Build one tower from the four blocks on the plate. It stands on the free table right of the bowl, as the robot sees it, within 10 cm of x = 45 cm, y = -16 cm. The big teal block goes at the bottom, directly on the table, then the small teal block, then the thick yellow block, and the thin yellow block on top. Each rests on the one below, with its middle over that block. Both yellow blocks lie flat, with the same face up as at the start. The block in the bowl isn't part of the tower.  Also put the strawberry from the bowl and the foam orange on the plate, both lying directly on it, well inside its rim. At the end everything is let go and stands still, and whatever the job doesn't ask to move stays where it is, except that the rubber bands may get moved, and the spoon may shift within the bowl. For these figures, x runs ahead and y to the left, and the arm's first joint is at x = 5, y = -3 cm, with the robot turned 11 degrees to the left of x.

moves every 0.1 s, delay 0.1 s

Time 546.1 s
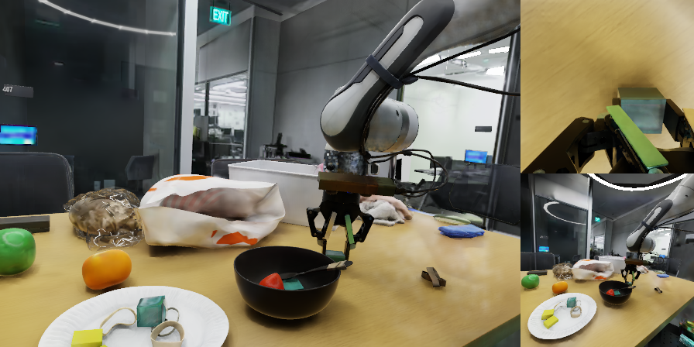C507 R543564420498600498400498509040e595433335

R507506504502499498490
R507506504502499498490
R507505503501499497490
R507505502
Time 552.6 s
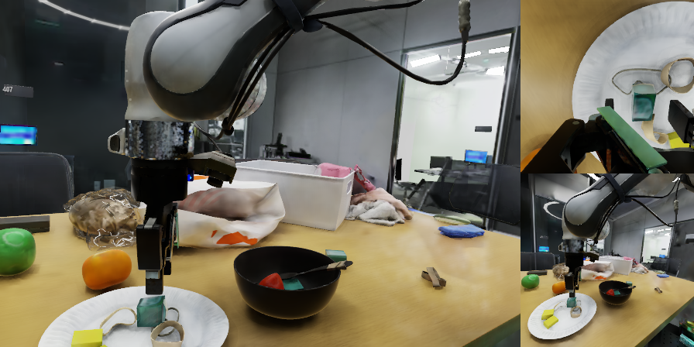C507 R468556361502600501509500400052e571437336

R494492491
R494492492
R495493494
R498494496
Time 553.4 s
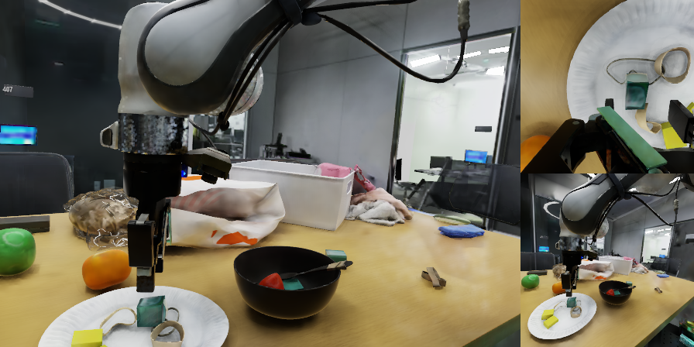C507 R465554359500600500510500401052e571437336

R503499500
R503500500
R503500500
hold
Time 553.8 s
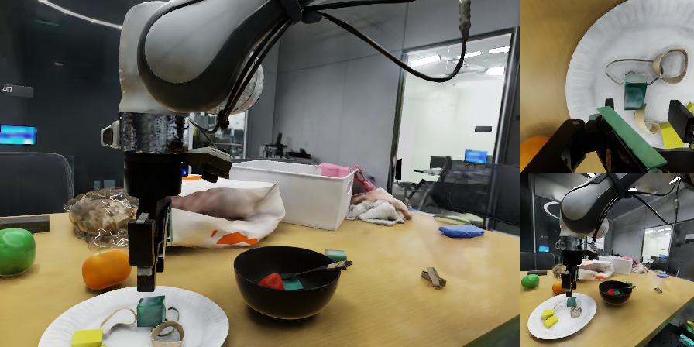C507 R466554359500600500510500401052e571437336

hold
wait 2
R500510500
R499518500
R498524499
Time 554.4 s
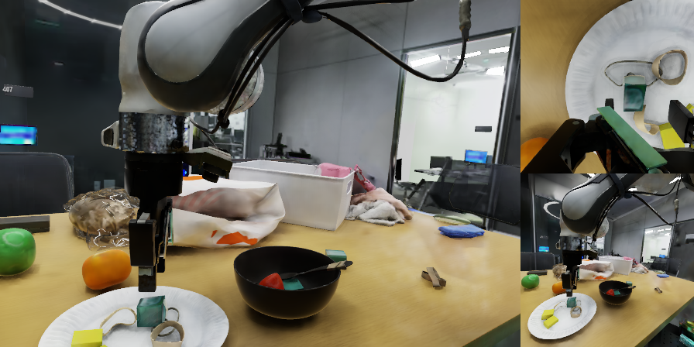C507 R466554359501600500510500401052e571437336

R496523500
R494524500
R493522501
R494521501
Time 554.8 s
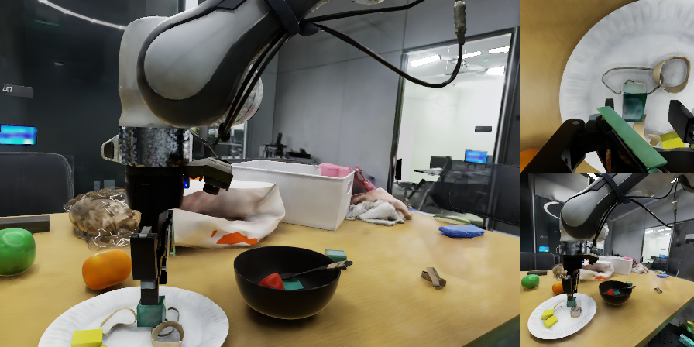C507 R467559358502600499510499401052e569437336

R494517502
R494516502
R494516502
R495517502
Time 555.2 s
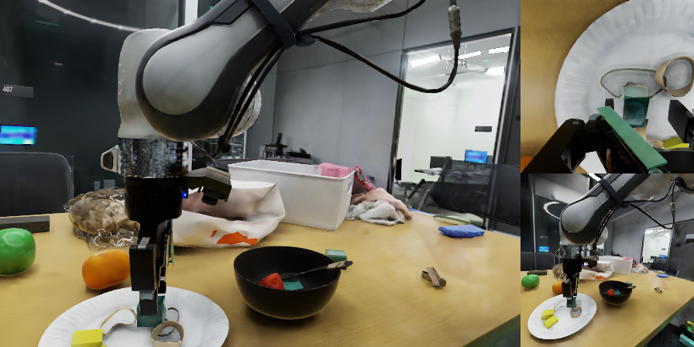C507 R467562358502600499510498401052e567438337

R495518503
R495515503
R495512503
R495509503502500502500
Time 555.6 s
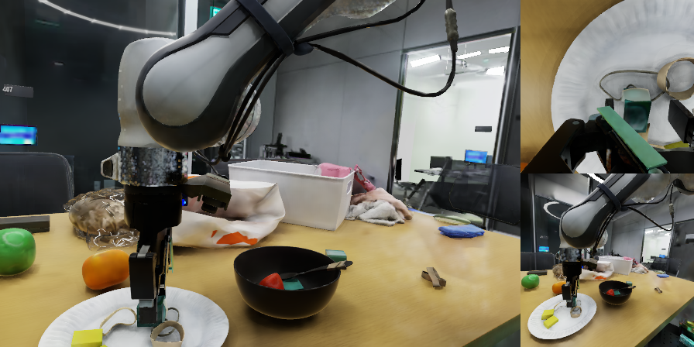C507 R467564358502600498510498401052e566438337

R495508504502500502500
R496507503
R498505503
R499503503
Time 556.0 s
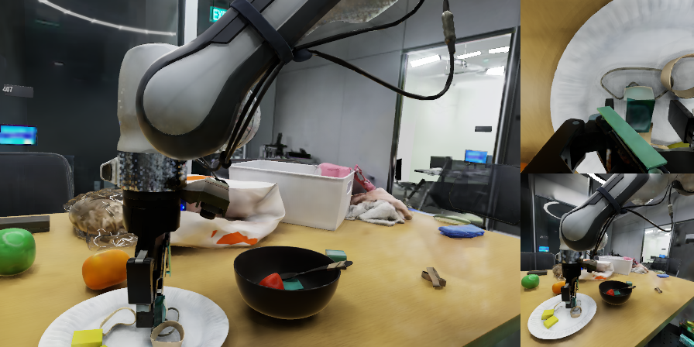C507 R466566358501600499510499401052e565439338

R500501502
hold
hold
hold
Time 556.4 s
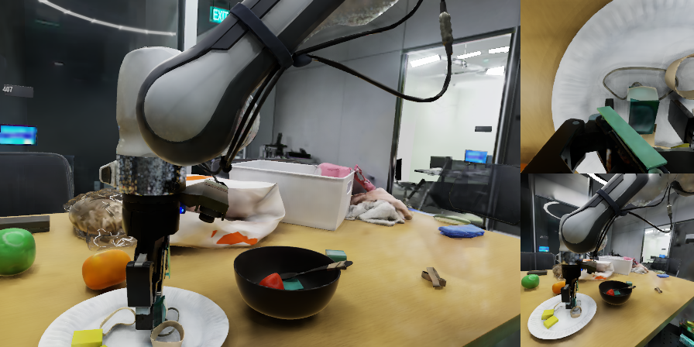C507 R465566358501600500510500401052e565439338

R500499500500500500460
R500499500500500500460
R500499500500500500460
R500499500500500500460
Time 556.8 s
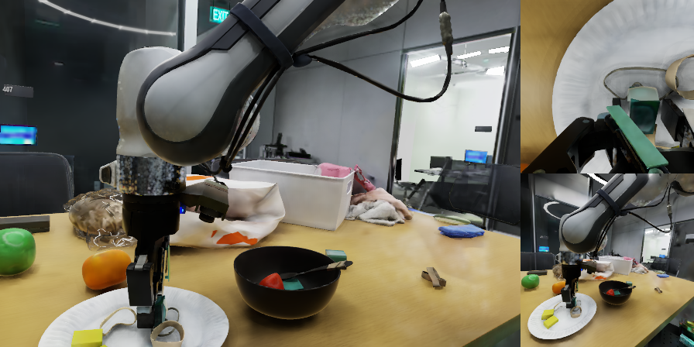C507 R466566358501600500510500401035e565439338

R500499500500500500469
R500499500500500500477
R500499500500500500477
R500499500500500500477
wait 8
R500483500
R500468500
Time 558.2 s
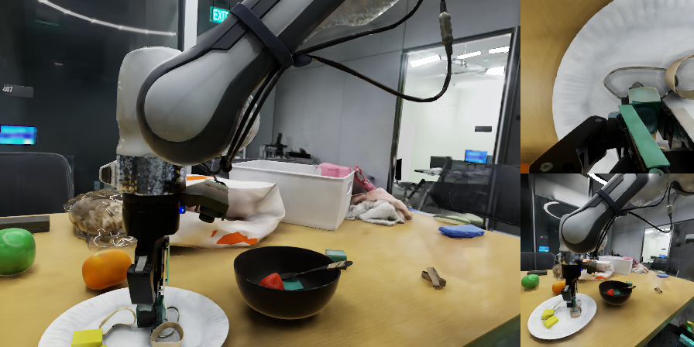C507 R465566359500600500510500401023e566438338

R508448505500501500490
R516434509500502499490
R531436519499503499490
R542442527498503499490
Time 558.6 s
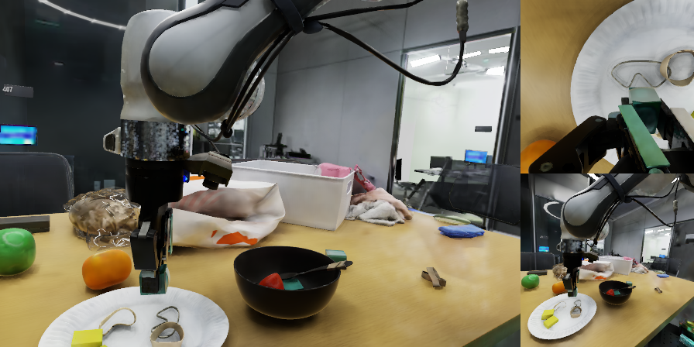C507 R467550362499600503508503400023e574436335

R547460529497502499490
R548477526496501499490
R547488521496501499490
R535496510496500499490
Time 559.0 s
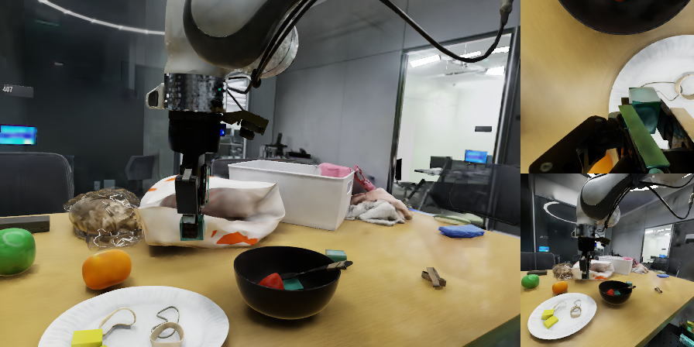C507 R478539373500600504504504400023e584434332

R534498510496499500490
R536499512496499500490
R540499518496499500490
R533499513496499500490
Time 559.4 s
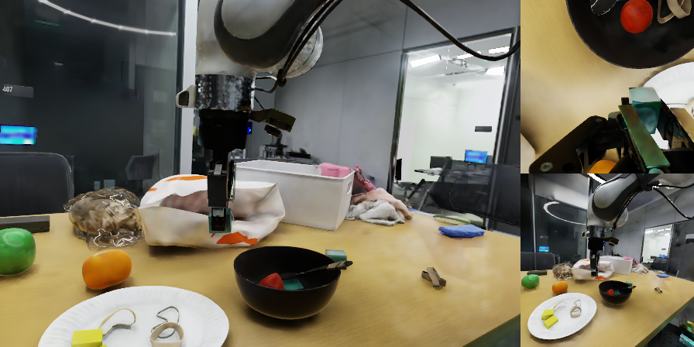C507 R488538380500600504502504400023e591433330

R534499514496499500490
R535500514496499500490
R539501518497500500490
R532501513497499500490
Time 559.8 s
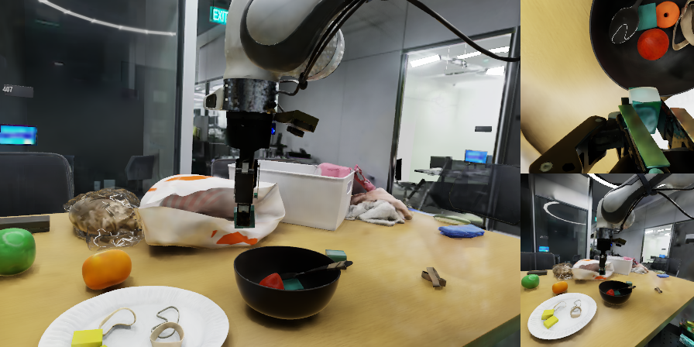C507 R498538387500600502500502400023e596433329

R533500515497499500490
R535500517
R540500521498499499490
R533500516
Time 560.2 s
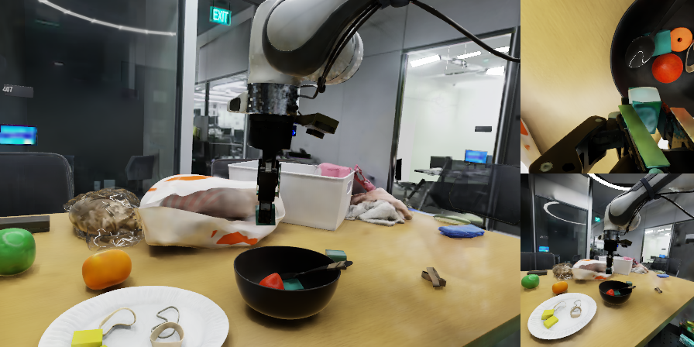C507 R505538393500600501498501400023e599433328

R534500517499499499490
R535500519
R540500523499499499490
R532500517
